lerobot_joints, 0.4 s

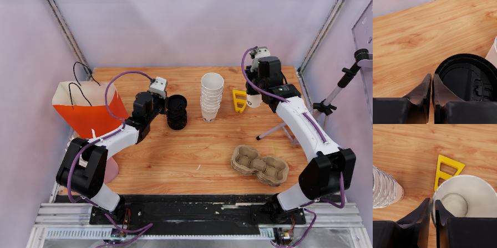R joints 15 88 82 -27 5 3, 435 -206 251, 83 13 -54, 16 -99 1, 5. L joints -23 89 49 27 1 0, 433 120 170, 89 -39 -25, -40 -92 0, 3. Camera -166 22 945, 52 2 -85, 0 -100 -2
{"right_j1.pos": 14.8, "right_j2.pos": 87.8, "right_j3.pos": 81.8, "right_j4.pos": -26.9, "right_j5.pos": 4.8, "right_j6.pos": 2.7, "right_grip.pos": 6, "left_j1.pos": -22.7, "left_j2.pos": 89.3, "left_j3.pos": 48.5, "left_j4.pos": 27.0, "left_j5.pos": 0.8, "left_j6.pos": 0.3, "left_grip.pos": 3}

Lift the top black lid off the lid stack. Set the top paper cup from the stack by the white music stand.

{"right_j1.pos": 11.9, "right_j2.pos": 86.0, "right_j3.pos": 68.3, "right_j4.pos": -13.1, "right_j5.pos": 5.8, "right_j6.pos": 3.9, "right_grip.pos": 3, "left_j1.pos": -22.7, "left_j2.pos": 89.3, "left_j3.pos": 48.5, "left_j4.pos": 27.0, "left_j5.pos": 0.8, "left_j6.pos": 0.3, "left_grip.pos": 0}
